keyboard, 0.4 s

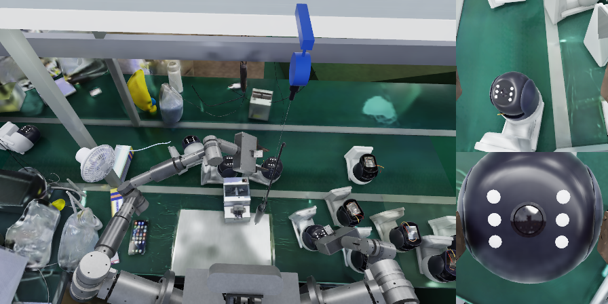R 413 1203 357, -15 92 37, 91 -2 42, 77. L 162 1004 621, 75 65 15, -7 29 -95, 78. Camera 1376, 0 83 55, 100 -1 0

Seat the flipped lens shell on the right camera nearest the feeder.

R> d1 r9 s1
